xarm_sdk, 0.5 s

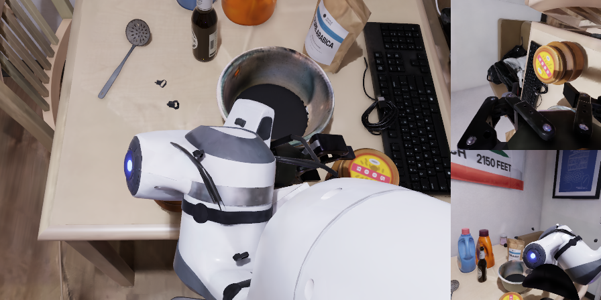R 396 36 213, 29 -81 -50, -16 48 -87, 75. Camera 100 213 853, 43 -1 -90, 8 -100 4
arm.set_servo_cartesian([395.5, 35.7, 213.2, -120.0, 0.6, -160.6])
arm.set_gripper_position(724)

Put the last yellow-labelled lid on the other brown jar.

arm.set_servo_cartesian([393.7, 36.5, 217.2, -119.9, 0.0, -160.8])
arm.set_gripper_position(720)
